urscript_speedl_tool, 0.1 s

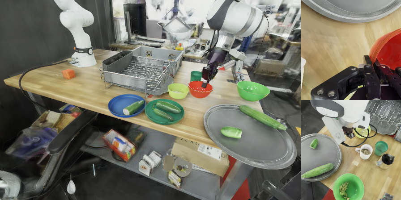R 268 316 618, -22 95 -21, -67 -30 -67, 6. Camera 436, 1 55 83, 100 -2 0

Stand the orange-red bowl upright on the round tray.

speedl(in_tool([0.096, -0.025, -0.008, -0.02, 0.04, -0.23]), a=5)
rq_move(254)
